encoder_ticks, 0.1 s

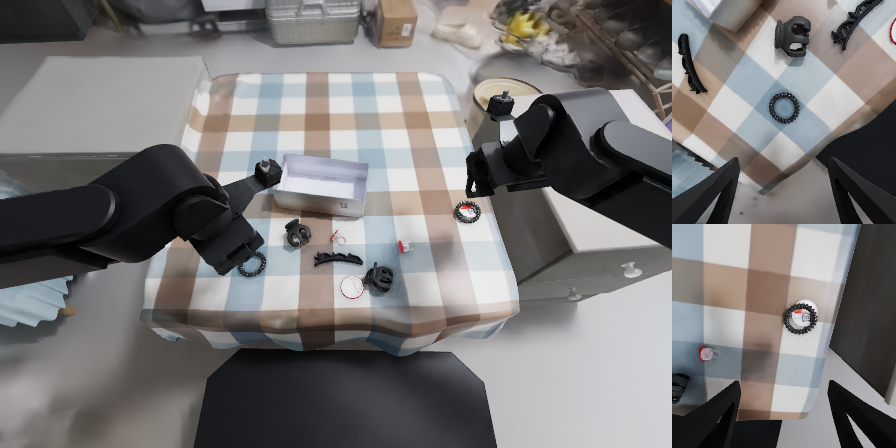R joints -45 46 62 -112 -53 -47 88, 513 -228 148, 17 1 -99, 18 -98 2, 68. L joints 47 -49 -77 130 46 30 -89, 413 179 149, 18 0 -98, -72 -68 -13, 69. Torso joints 219. Base. Camera 216 24 545, 49 0 -87, 1 -100 0
1538,2568,2756,769,1446,1513,3053,68,2581,1490,1167,3524,2571,2385,1038,69,219,0,0,2048

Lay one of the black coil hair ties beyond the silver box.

1538,2568,2756,769,1446,1513,3053,70,2581,1490,1167,3524,2571,2385,1038,71,219,10,0,2048
